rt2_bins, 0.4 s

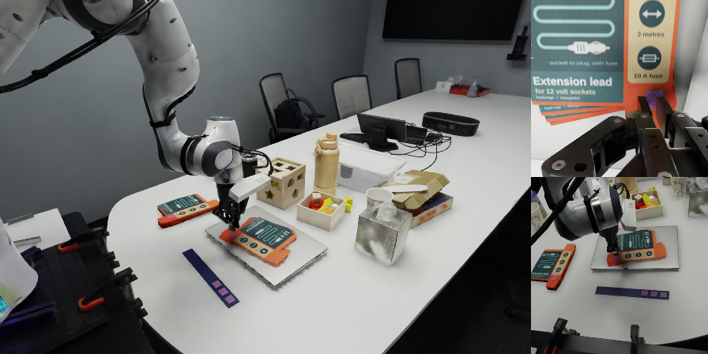R 557 27 68, 4 -2 -100, -99 -16 -4, 13. Camera 123 -661 629, 57 69 -44, 77 -64 -2

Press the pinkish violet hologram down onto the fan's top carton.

0 128 128 123 127 128 128 244
